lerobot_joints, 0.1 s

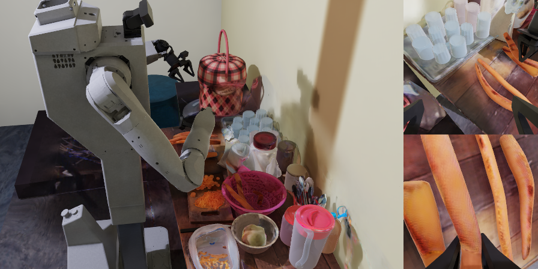R joints -36 -15 76 93 35 5 69, 353 215 82, -18 42 -89, 32 88 35, 21. L joints -40 35 47 -116 17 24 72, 345 488 287, 57 -58 -58, -71 -71 1, 89. Camera 130 -1532 1316, 12 82 -56, 99 -14 0
{"right_j1.pos": -36.3, "right_j2.pos": -15.1, "right_j3.pos": 75.8, "right_j4.pos": 93.4, "right_j5.pos": 35.0, "right_j6.pos": 5.1, "right_j7.pos": 69.0, "right_grip.pos": 23, "left_j1.pos": -39.7, "left_j2.pos": 35.4, "left_j3.pos": 46.5, "left_j4.pos": -115.7, "left_j5.pos": 17.3, "left_j6.pos": 24.4, "left_j7.pos": 71.8, "left_grip.pos": 99}

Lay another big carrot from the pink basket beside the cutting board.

{"right_j1.pos": -38.1, "right_j2.pos": -11.2, "right_j3.pos": 77.4, "right_j4.pos": 87.4, "right_j5.pos": 37.8, "right_j6.pos": 10.2, "right_j7.pos": 67.6, "right_grip.pos": 0, "left_j1.pos": -39.7, "left_j2.pos": 35.4, "left_j3.pos": 46.5, "left_j4.pos": -115.7, "left_j5.pos": 17.3, "left_j6.pos": 24.4, "left_j7.pos": 71.8, "left_grip.pos": 99}
